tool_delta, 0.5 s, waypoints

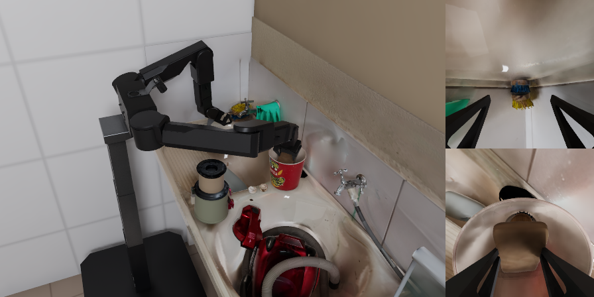R 282 998 1395, 12 97 23, 88 0 -48, 60. L 8 1083 1877, 59 62 53, -67 1 74, 99. Camera 1393, 0 56 83, 100 0 0

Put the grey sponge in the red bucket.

R498502527499500500459 L500501500501501501501
